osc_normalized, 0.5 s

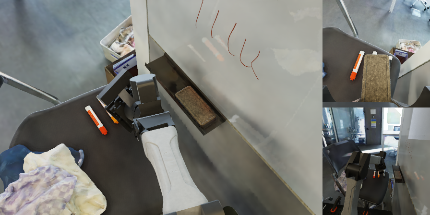R 514 -148 123, 78 8 -62, 25 -95 18, 47. Camera 150 1 829, 40 -28 -87, -57 -82 0

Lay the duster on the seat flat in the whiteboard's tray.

[0.232, -0.284, 0.439, -0.276, -0.057, -0.155, 0.92]
